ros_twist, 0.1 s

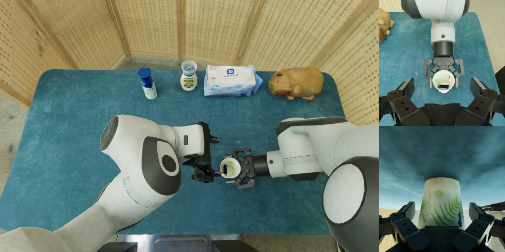R 352 -211 40, -2 86 -50, -100 -2 0, 85. L 355 -148 243, 2 -71 -71, -100 -2 0, 85. Camera 217 -56 846, 36 -2 -93, -2 -100 2

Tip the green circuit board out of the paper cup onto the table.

right_twist: {linear: {x: 0.000, y: 0.000, z: 0.000}, angular: {x: 0.00, y: 0.00, z: 0.00}}
right_gripper: {position: 0.082}
left_twist: {linear: {x: 0.000, y: 0.000, z: 0.000}, angular: {x: 0.00, y: 0.00, z: 0.00}}
left_gripper: {position: 0.085}
